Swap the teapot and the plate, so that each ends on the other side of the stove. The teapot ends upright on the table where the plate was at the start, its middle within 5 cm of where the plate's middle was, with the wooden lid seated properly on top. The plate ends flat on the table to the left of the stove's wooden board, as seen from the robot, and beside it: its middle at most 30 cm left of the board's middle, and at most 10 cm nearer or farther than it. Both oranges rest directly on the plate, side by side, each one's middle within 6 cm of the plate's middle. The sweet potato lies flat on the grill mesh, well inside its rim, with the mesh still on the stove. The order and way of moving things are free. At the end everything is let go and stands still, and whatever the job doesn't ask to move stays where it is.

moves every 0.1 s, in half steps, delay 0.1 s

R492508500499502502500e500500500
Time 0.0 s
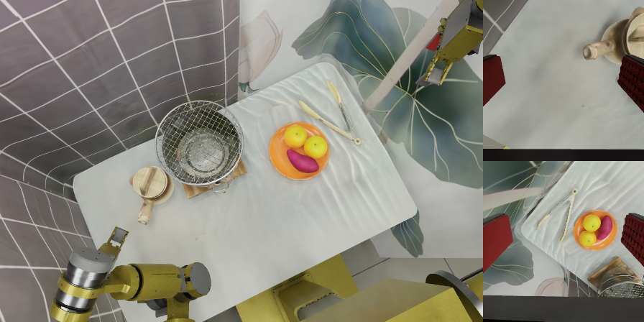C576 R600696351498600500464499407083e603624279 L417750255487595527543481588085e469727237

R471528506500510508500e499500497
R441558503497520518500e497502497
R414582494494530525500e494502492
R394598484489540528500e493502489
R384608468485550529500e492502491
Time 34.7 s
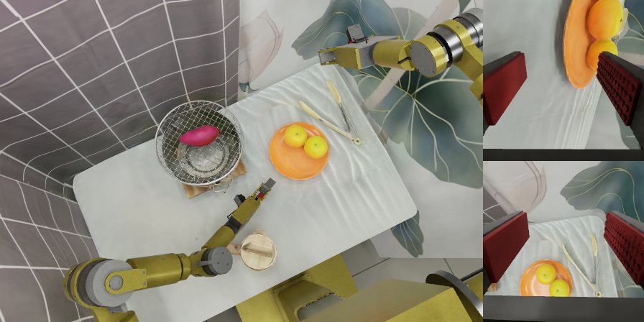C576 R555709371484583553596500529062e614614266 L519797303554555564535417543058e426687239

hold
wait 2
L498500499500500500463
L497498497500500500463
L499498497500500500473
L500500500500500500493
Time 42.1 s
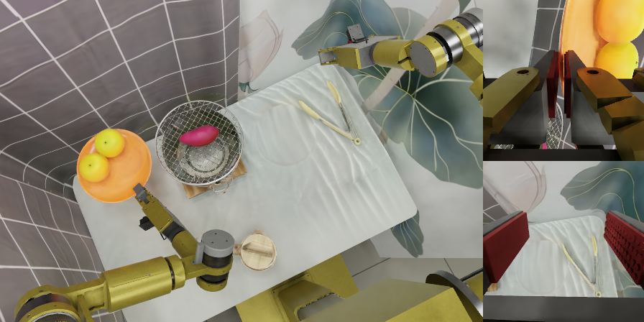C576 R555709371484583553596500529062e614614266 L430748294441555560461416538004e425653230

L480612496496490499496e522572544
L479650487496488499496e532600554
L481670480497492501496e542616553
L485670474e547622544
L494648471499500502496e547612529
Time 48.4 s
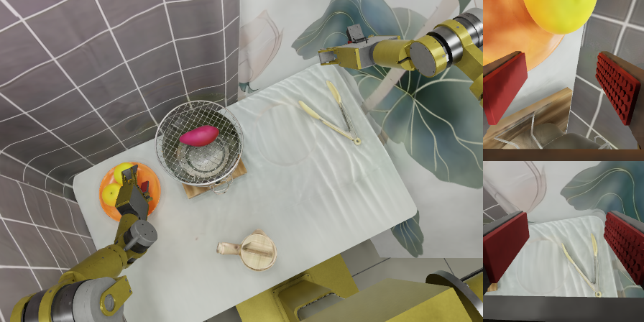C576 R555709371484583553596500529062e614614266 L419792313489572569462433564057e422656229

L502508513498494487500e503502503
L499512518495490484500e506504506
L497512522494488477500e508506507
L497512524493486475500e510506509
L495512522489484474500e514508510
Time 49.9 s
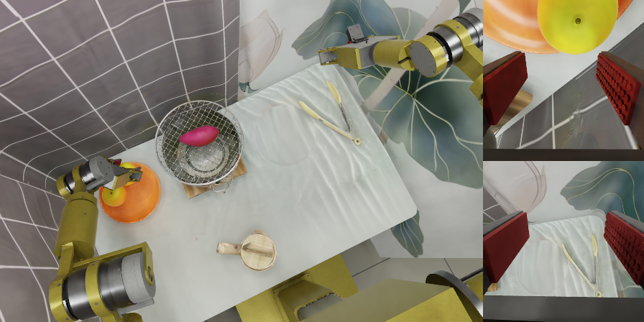C576 R555709371484583553596500529062e614614266 L410791319508594533407495536057e432662236

L474474482482476499500e514510509
L479474481484480499500e511508505
L484478485487482500500e509506505
L488484490491486501500e507502504
L494490494496494501500e504502501
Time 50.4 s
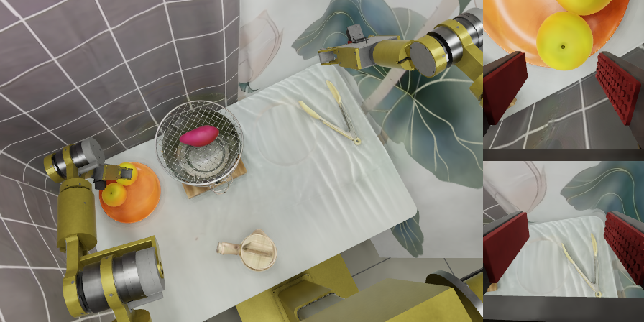C576 R555709371484583553596500529062e614614266 L404784314504598519401501516057e435664238

L497496497e502500501
L498500499
hold
hold
hold
L500498500500500500526
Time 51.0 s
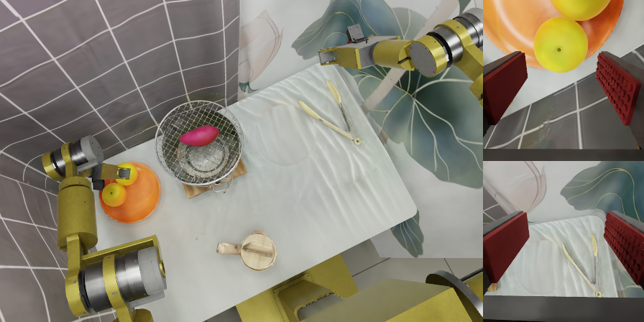C576 R555709371484583553596500529062e614614266 L403783313503598518401501515057e436664238

L500496500500500500526
L500498500500500500518
L500500500500500500505
hold
hold
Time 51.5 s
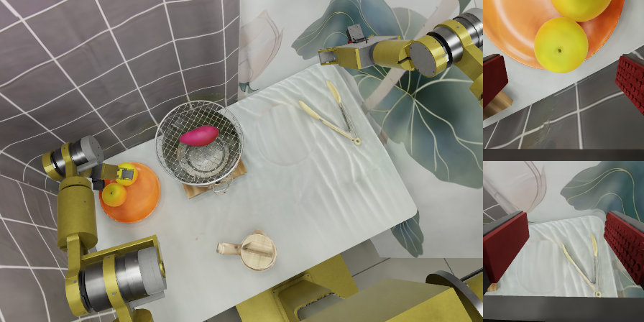C576 R555709371484583553596500529062e614614266 L403783313503598517401501515082e436666238

L502528507e500526508
L504590522e492586519
L507634523e488630519
L510614509e493608510
L506554500e497550503
L501512498
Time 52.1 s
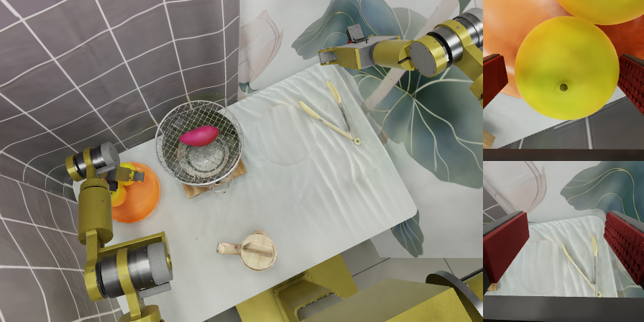C576 R555709371484583553596500529062e614614266 L405806316504599516401501515082e435685241

hold
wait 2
L500500500500500500495
L500498500500500500495
L500498500500500500495
L500500500500500500492
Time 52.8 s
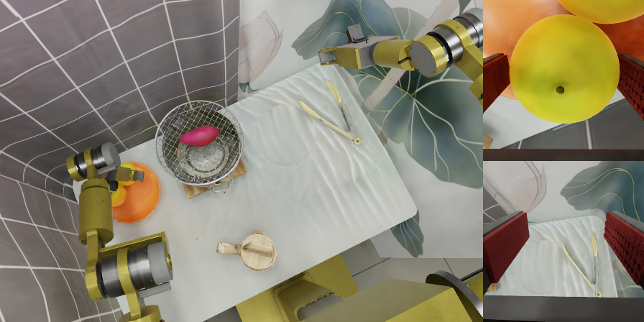C576 R555709371484583553596500529062e614614266 L405807316504599517401501515077e434686241

L500500500500500500492
L500498500500500500492
L500488500500500500492
L500478500500500500495
L499472502500500500492
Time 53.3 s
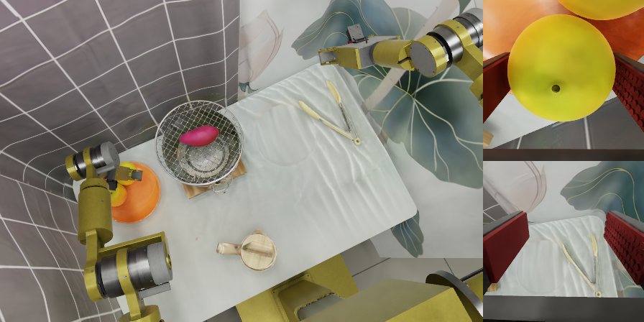C576 R555709371484583553596500529062e614614266 L405805317503598517401501515070e434685241

L499470502500500500495
L500470500500500500495
L500474500500500500506
L499486502e511492504
Le510500503
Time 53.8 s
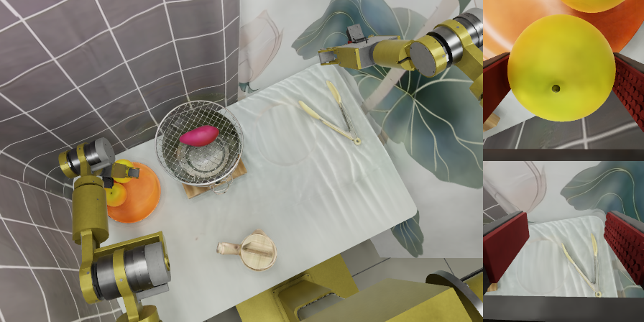C576 R555709371484583553596500529062e614614266 L404798317503598517401501514069e435679241

hold
hold
hold
L524460511500512500500e510476501
L573370529500538500500e528426498
L603306534502556501500e540394492
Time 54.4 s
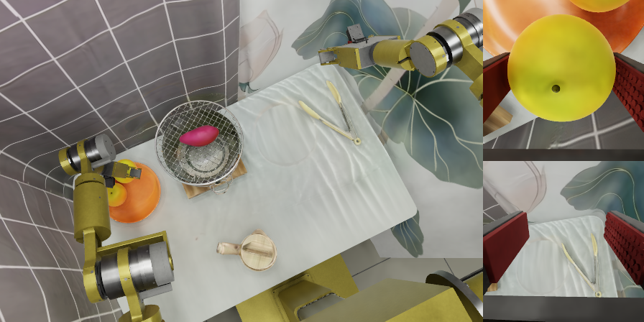C576 R555709371484583553596500529062e614614266 L409791317506599515403502523069e437676241

L579338522504546501500e533414487
L532428510502518501500e514464494
L506488502
hold
hold
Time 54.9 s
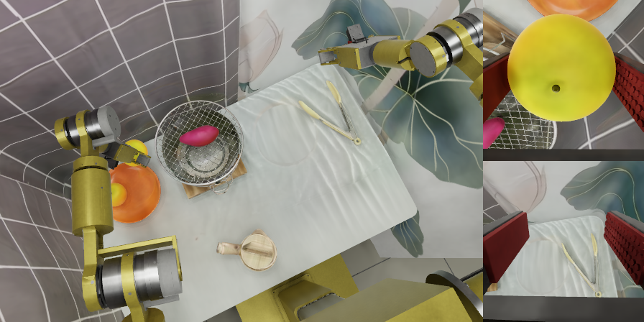C576 R555709371484583553596500529062e614614266 L422764322509598515412501547070e443662240

hold
L496520492500504500500e500500500
L489570476500512500500e492504500
L481620448501518498500e484510499
L476638423499520497500e482514499
L475624417497516501500e482514499
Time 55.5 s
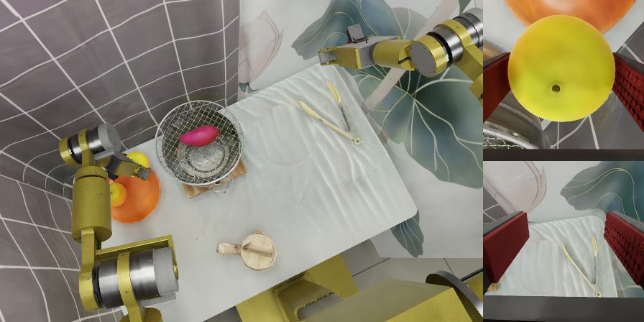C576 R555709371484583553596500529062e614614266 L419782315511598515418500557070e441663240

L485580439497510501500e490506499
L496530474e496502499
L500506494
hold
hold
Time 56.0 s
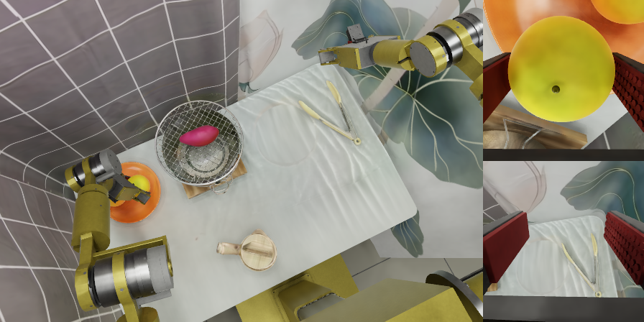C576 R555709371484583553596500529062e614614266 L417798304512599512421502562070e438667240

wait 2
L500518500e499510502
L500552500e496536507
L501558498e495540509
L501530496e497520503
L501506498
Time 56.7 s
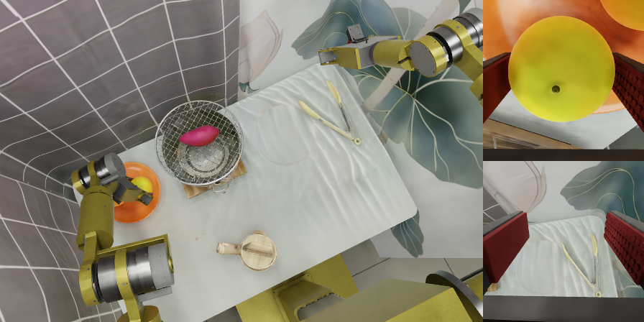C576 R555709371484583553596500529062e614614266 L417806304512599512421502561070e438672241

hold
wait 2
L500500500500500500514
L500498500500498500513
L500498500500500500511
hold
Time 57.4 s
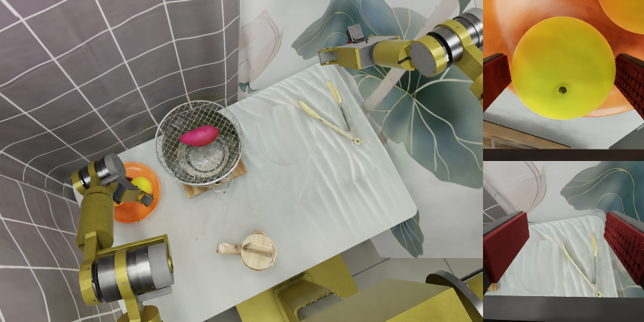C576 R555709371484583553596500529062e614614266 L417806304512599513421502561080e437672241

hold
hold
L496468499e504474495
L488404492e506426481
L484358485e510392468
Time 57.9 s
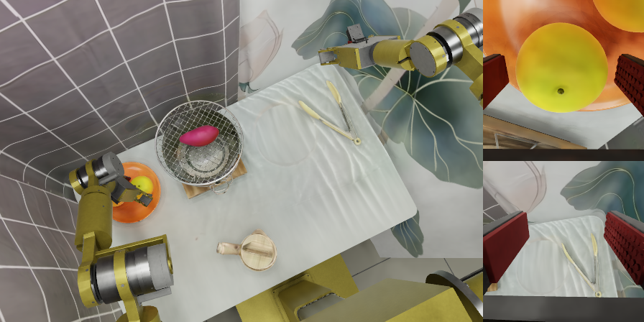C576 R555709371484583553596500529062e614614266 L416800303512599513421501562081e438669240

L487382488e509412469
L494448498e505460485
L500490500
hold
hold
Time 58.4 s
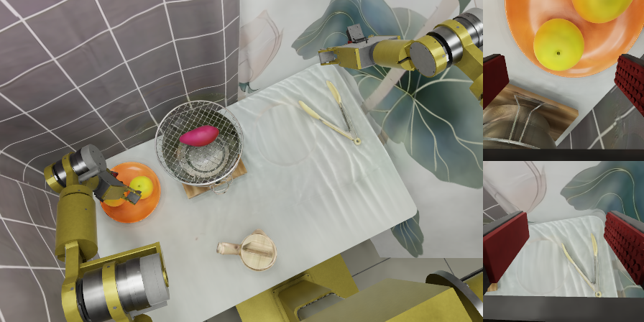C576 R555709371484583553596500529062e614614266 L414781302511598514421500562081e439654235

hold
L503502499e501498498
L506504494501504498500e501496498
L514508490501508496500e499496497
L521510488502512494500e495496496
L530514484502516494500e493496496
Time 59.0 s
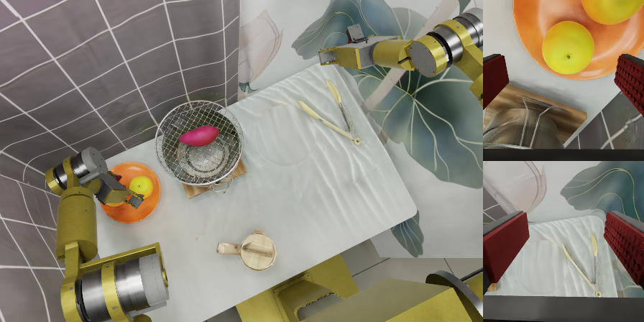C576 R555709371484583553596500529062e614614266 L416783300514598513424502565081e439654235

L536516480502518492500e493494496
L541516475505522491500e492494493
L546518472505524489500e490494493
L552516468506526487500e487496494
L554516467508526488500e488494492
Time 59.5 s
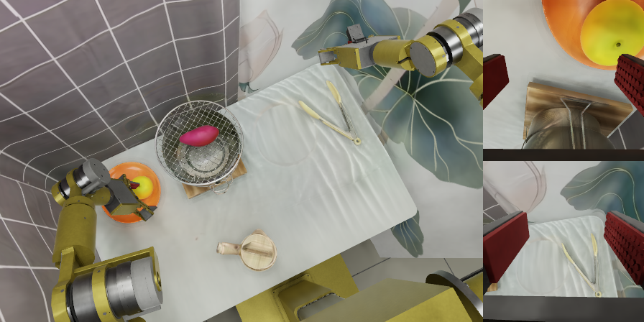C576 R555709371484583553596500529062e614614266 L428788293525596513441505580081e436653234

L559514466508528488500e488492492
L561512464510530488500e488494492
L562510463512530489500e486492490
L565508459512528487500e486492490
L565504459514528488500e486492490
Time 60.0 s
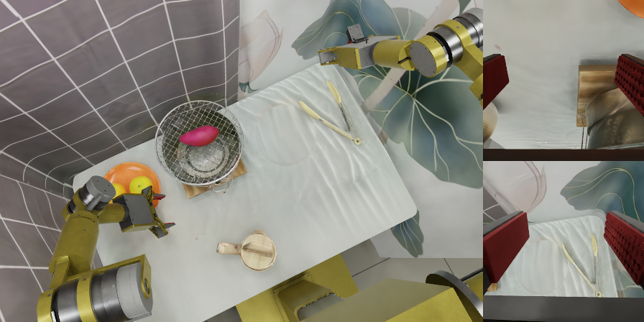C576 R555709371484583553596500529062e614614266 L445791283540591513467501594081e433651231

L563502459516528490500e486492490
L563500459516528490500e486494490
L561498458516528490500e486496490
L559496459516526490500e486494490
L556494461515524492500e486494490
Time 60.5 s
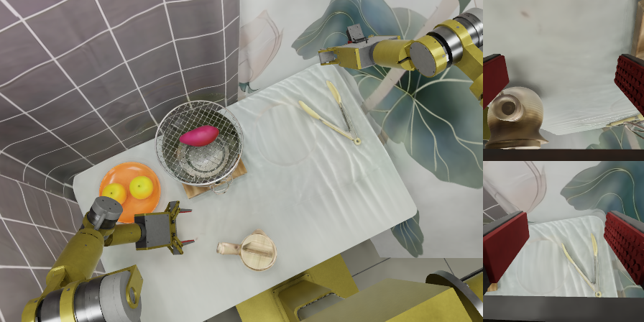C576 R555709371484583553596500529062e614614266 L462791272553584514494488599081e429649228

L552494462516522495500e488494490
L548492460516522495500e490494491
L545490462513520493500e490496493
L540492466512518495500e490496493
L535492469512516495500e492496493
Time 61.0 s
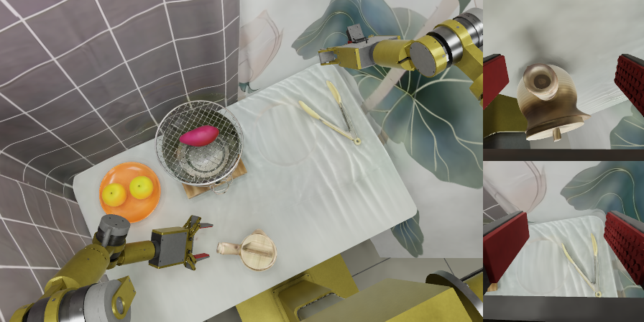C576 R555709371484583553596500529062e614614266 L475789262560579514514473595081e426647226

L530492472511514497500e494496494
L524494476509512499500e494496494
L520494481507510498500e495498496
L514496488505506497500e497500497
L506498494e499500497
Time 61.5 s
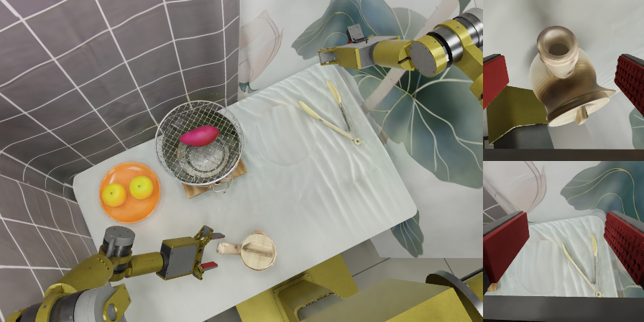C576 R555709371484583553596500529062e614614266 L482787255564576514524463590081e425647225

Le499498497
hold
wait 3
L523532507502502501500e500528519
L567590514e499586550
L578598505e501600552
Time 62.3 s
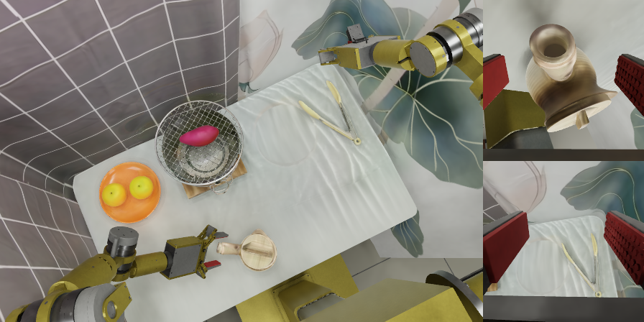C576 R555709371484583553596500529062e614614266 L487792257564576515525462589081e424650226

L543548497e501550523
L509510497
hold
hold
hold
L500500500500500500460
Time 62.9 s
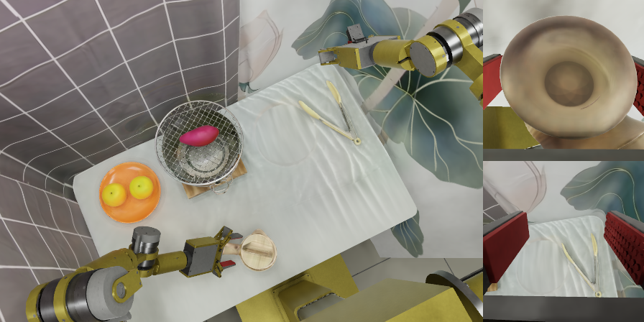C576 R555709371484583553596500529062e614614266 L495802256564575513525462589081e424662232

L500500500500500500460
L500498500500500500460
L500498500498500499460
L500500500500500500460
L500500500500500500460
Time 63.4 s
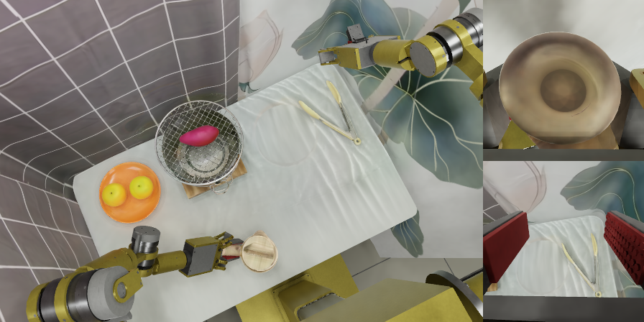C576 R555709371484583553596500529062e614614266 L495802257564575514525463589041e425661232

L500498500500500500460
hold
L500488500
L500480500
L499476502e517474499
L500474500e518472497
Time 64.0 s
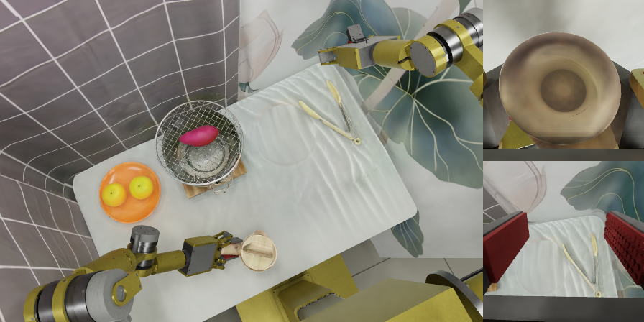C576 R555709371484583553596500529062e614614266 L494800257564576514525462589041e425659232

L500474500
L499482502
L499492502
hold
hold
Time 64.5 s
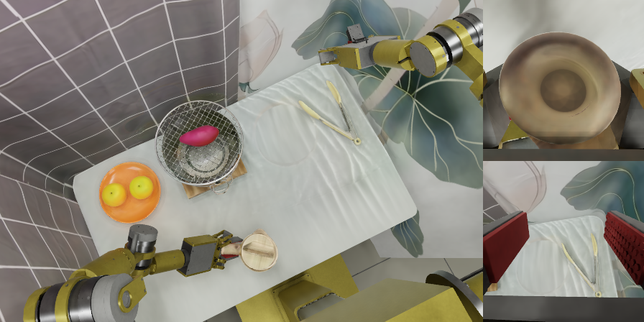C576 R555709371484583553596500529062e614614266 L494795257564576514525462589041e428654231

hold
L509502519500494500490e503504503
L532502573504480501490e507512511
L560498619508468500490e511520518
L574490632504460499490e514526521
L576486612499456497490e514526521
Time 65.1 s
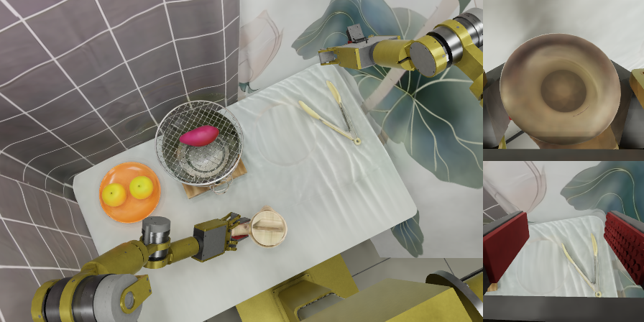C576 R555709371484583553596500529062e614614266 L502795276559576528508460591041e430657233

L569484576495464496490e514524517
L543490538491476495490e509514511
L519494512499494497490e503506503
L504500501
hold
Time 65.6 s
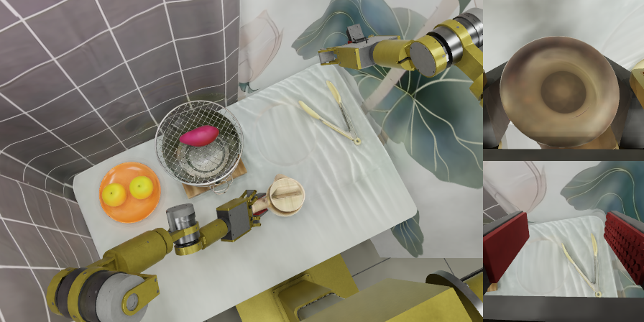C576 R555709371484583553596500529062e614614266 L514792290553576539487462592041e432661237

hold
hold
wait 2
L507502511e513502506
L526510539501496503490e516522515
L549516572506492506490e518554524
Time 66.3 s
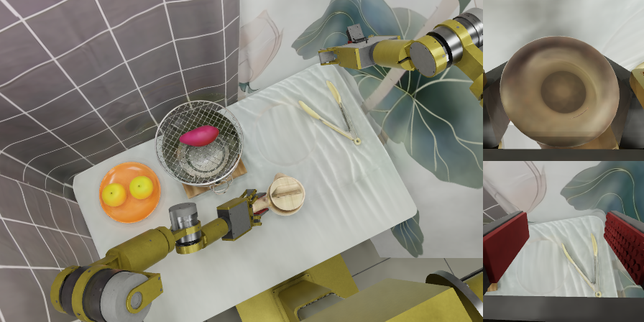C576 R555709371484583553596500529062e614614266 L515793293552576539485463592041e434663238

L567514596509488505490e514582529
L575512603504478499490e526592531
L573506602501472496490e533596527
L562502590498470493490e536594519
L545504572494468494490e536584513
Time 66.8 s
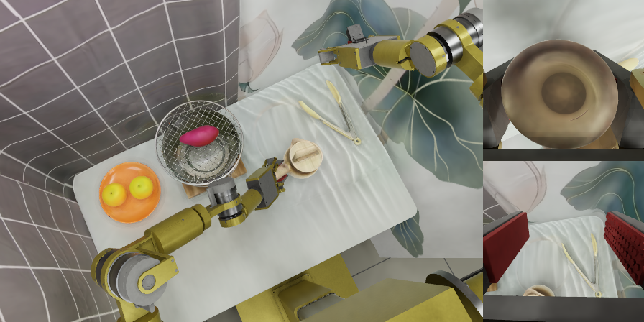C576 R555709371484583553596500529062e614614266 L531796320542575552469458586041e441682245

L527506548491472495490e531566508
L516506524495484494490e518540503
L506504506e506514500
L502502501
hold
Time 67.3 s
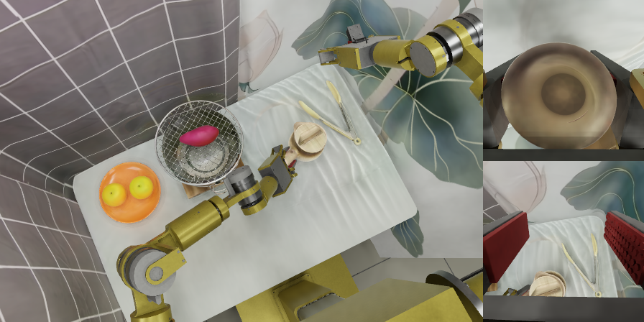C576 R555709371484583553596500529062e614614266 L536797329535576555454463581041e446695246

hold
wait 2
L500512500e504508499
L500536500e509524499
L501542498e511530499
L501522498e506516500
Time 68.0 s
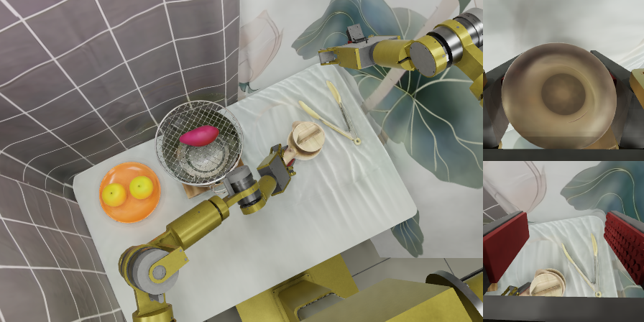C576 R555709371484583553596500529062e614614266 L536800330535575556453463580041e447697246

L501506498
hold
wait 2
L501500498499500502519
L499498497499500502519
L500498500500500500518
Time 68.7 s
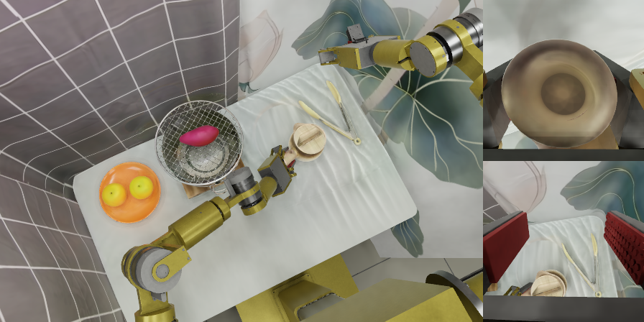C576 R555709371484583553596500529062e614614266 L536802330535575555453463580046e448699246

L500500500500500500508
hold
hold
L495488494e492488500
L484460478e471460497
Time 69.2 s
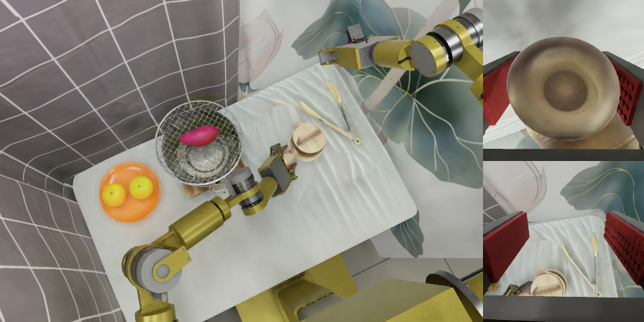C576 R555709371484583553596500529062e614614266 L536802329535576555454463580058e447697246

L473428460498500499500e454428492
L467410452e448412486
L466416454e453418483
L478444470e469446486
L491478489e489478495
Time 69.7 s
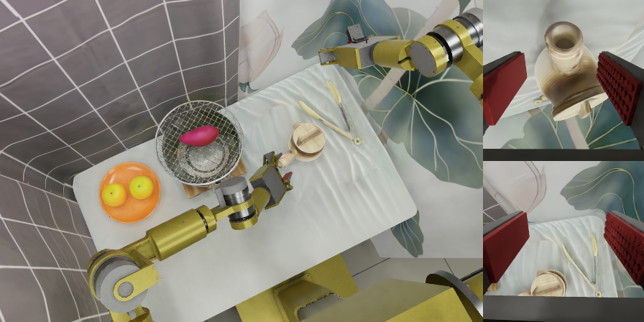C576 R555709371484583553596500529062e614614266 L530784318536576554453464581058e437681244

L498496499
hold
hold
hold
hold
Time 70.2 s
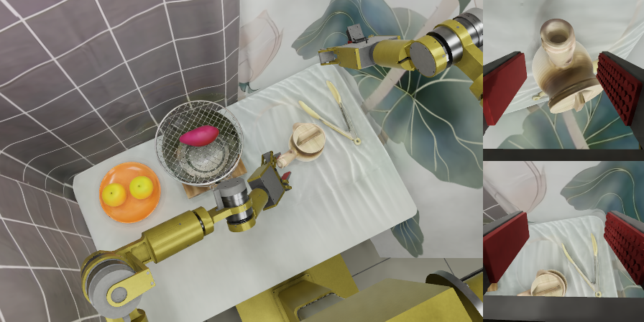C576 R555709371484583553596500529062e614614266 L529782318535576555454463581058e436678243

hold
hold
hold
hold
hold
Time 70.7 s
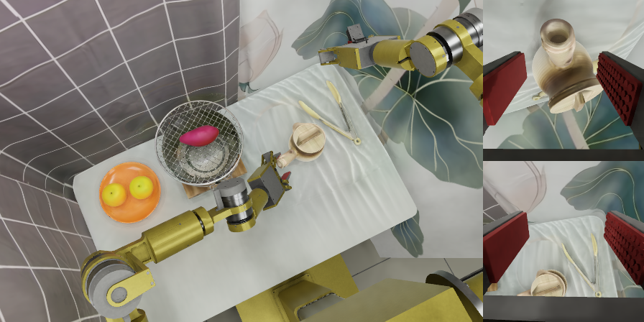C576 R555709371484583553596500529062e614614266 L529782318535576555454463581058e436678243

hold
hold
hold
hold
hold
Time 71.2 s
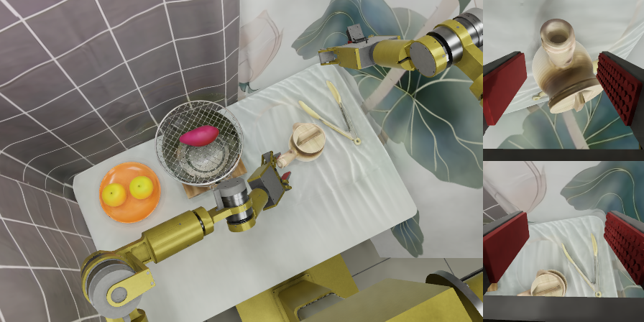C576 R555709371484583553596500529062e614614266 L529782318535576555454463581058e436678243

done
